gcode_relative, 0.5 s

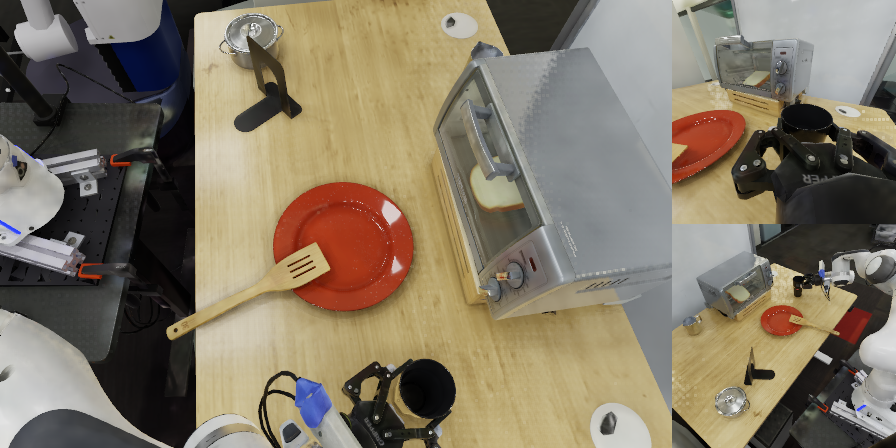R 711 -362 107, 80 56 -20, 57 -82 0, 75. Camera 580 -418 747, 1 44 -90, 100 -2 0

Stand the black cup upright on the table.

G91 G1 X0.3 Y0.0 Z-0.2 A-0.1 B0.0 C0.1 S35.1
